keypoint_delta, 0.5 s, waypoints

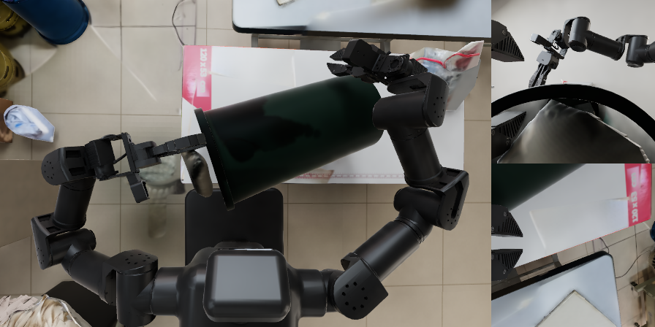R 316 745 312, -29 87 40, 34 -29 89, 16. L -74 661 60, 95 13 28, -12 99 -4, 65. Camera 1754, 6 100 0, 100 -6 0

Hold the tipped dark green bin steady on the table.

R500500500498501496501499504 L457490496499498503499507503
